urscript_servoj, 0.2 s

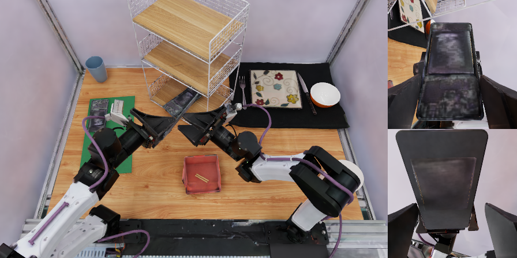R joints 46 92 34 74 -6 93, 267 50 283, 58 77 27, 15 22 -96, 87. L joints -27 44 32 9 13 -71, 249 99 300, 77 -64 -4, -17 -27 95, 75. Camera -162 5 971, 51 2 -86, 1 -100 -2
servoj([0.8094, 1.6088, 0.6015, 1.2901, -0.1083, 1.6246]) # right
rq_move(1) # right
servoj([-0.4684, 0.7631, 0.5672, 0.1629, 0.2251, -1.2338]) # left
rq_move(36) # left

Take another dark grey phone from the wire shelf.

servoj([0.8137, 1.6104, 0.5990, 1.3135, -0.0970, 1.6285]) # right
rq_move(0) # right
servoj([-0.4724, 0.7647, 0.5601, 0.1528, 0.2153, -1.2353]) # left
rq_move(154) # left
